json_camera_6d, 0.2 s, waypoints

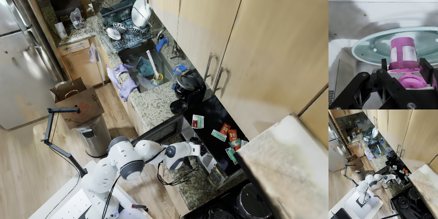R 268 235 1653, 68 0 73, -50 -73 47, 51. Camera 1654, 2 -52 -85
{"arm": {"position": [0.268, 0.235, 1.653], "rotation": [-0.533, 0.687, 0.494, -0.501, -0.727, 0.469], "gripper": 0.051}}

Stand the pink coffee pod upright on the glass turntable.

{"arm": {"position": [0.276, 0.226, 1.675], "rotation": [-0.521, 0.673, 0.524, -0.514, -0.738, 0.437], "gripper": 0.011}}
